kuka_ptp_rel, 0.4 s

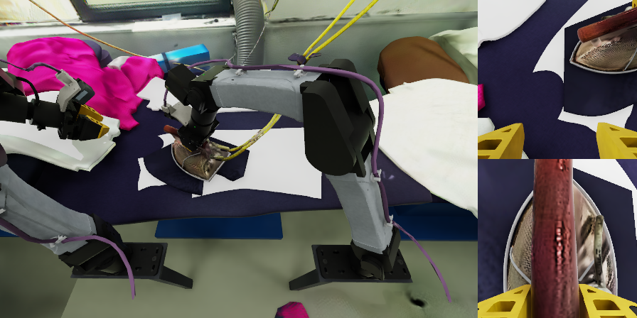R joints 53 127 109 -48 -3 -6, 310 137 103, 20 36 -91, 86 -50 -1, 27. L joints 37 93 74 -69 46 86, 304 373 183, 46 -56 -69, -77 -64 1, 46. Camera -84 -8 553, 59 2 -81, 1 -100 -1

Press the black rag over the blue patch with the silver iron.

R: GRIP(0.0)
L: PTP_REL {A1 0.03, A2 -0.03, A3 0.00, A4 -0.04, A5 0.25, A6 0.13}
L: GRIP(47.2)
